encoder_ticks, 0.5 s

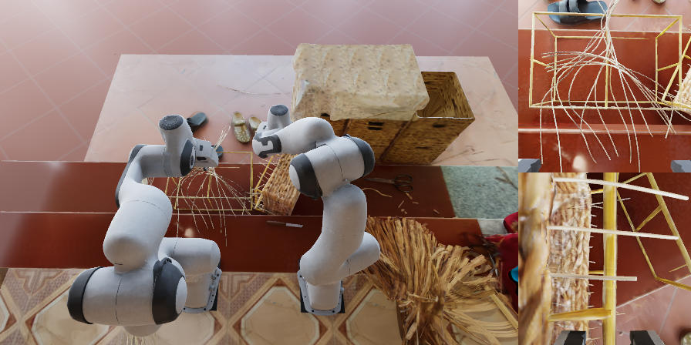R joints 22 21 -2 -125 1 146 -93, 530 -69 259, -1 0 -100, 40 91 0, 27. L joints 0 -39 1 -159 -1 120 45, 329 250 447, 1 -2 -100, 1 -100 2, 78. Camera -181 -9 1385, 47 1 -88, 1 -100 -1
2295,2288,2020,626,2064,3706,988,27,2051,1604,2054,240,2039,3416,2562,78

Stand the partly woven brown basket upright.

2291,2311,2023,632,2066,3728,982,29,2051,1604,2054,240,2039,3416,2562,78
